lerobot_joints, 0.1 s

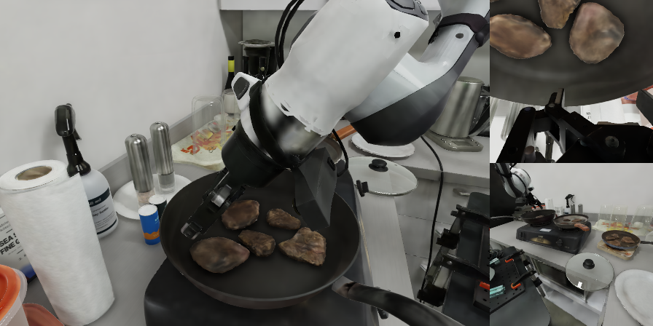R joints -16 34 60 -120 -90 146 86, 512 438 218, 52 21 -82, -36 93 1, 86. Camera 257 649 481, 56 -68 -48, -77 -64 1
{"j1.pos": -16.0, "j2.pos": 34.0, "j3.pos": 59.8, "j4.pos": -119.8, "j5.pos": -89.8, "j6.pos": 146.2, "j7.pos": 85.9, "grip.pos": 98}

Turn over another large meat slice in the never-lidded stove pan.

{"j1.pos": -11.9, "j2.pos": 34.4, "j3.pos": 56.6, "j4.pos": -121.2, "j5.pos": -96.2, "j6.pos": 142.5, "j7.pos": 97.9, "grip.pos": 92}
